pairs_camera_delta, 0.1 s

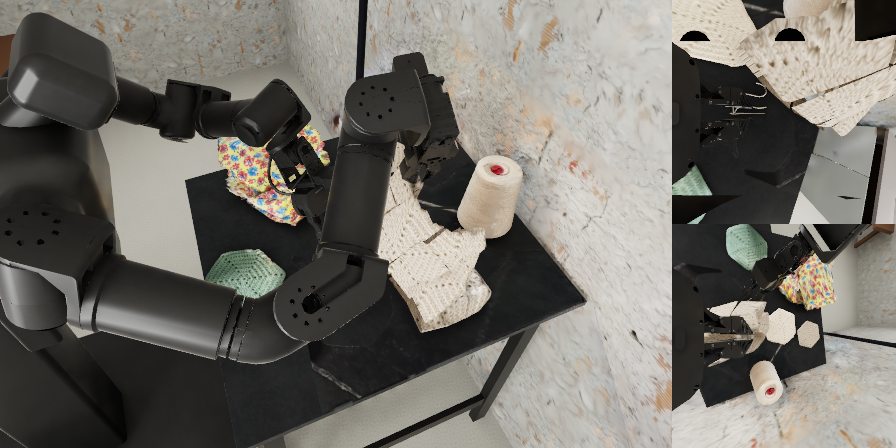R 150 -91 937, 4 26 96, 98 -21 2, 9. L 19 64 1101, 43 81 39, -64 58 -50, 21. Camera 924, 0 -65 -76

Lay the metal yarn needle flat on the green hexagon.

R: position x=+0 y=+0 z=+0 rotation rx=+0.0 ry=+0.1 rz=+0.0 grip=-9 | L: position x=+7 y=+19 z=+9 rotation rx=+0.0 ry=-0.1 rz=+0.4 grip=-1
